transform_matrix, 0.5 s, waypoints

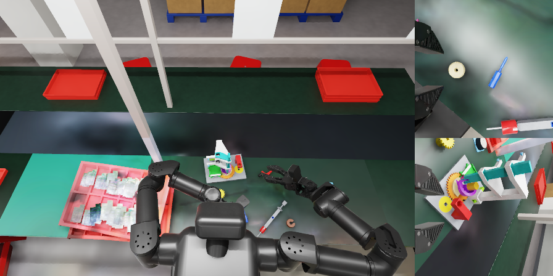R 420 -263 183, 55 65 -53, 76 -64 0, 43. L 166 -75 76, 0 -6 -100, -77 -64 4, 50. Camera -89 12 1319, 53 3 -85, 3 -100 -2
right matrix: 0.341 0.765 0.547 0.420 0.405 -0.645 0.649 -0.263 0.849 0.000 -0.529 0.183; gripper: 0.043
left matrix: 0.642 -0.766 -0.003 0.166 -0.765 -0.641 -0.061 -0.075 0.045 0.041 -0.998 0.076; gripper: 0.050

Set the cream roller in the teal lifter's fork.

right matrix: 0.342 0.764 0.547 0.420 0.403 -0.645 0.649 -0.264 0.849 -0.001 -0.529 0.183; gripper: 0.044
left matrix: 0.649 -0.761 -0.009 0.164 -0.761 -0.649 -0.025 -0.075 0.013 0.023 -1.000 0.069
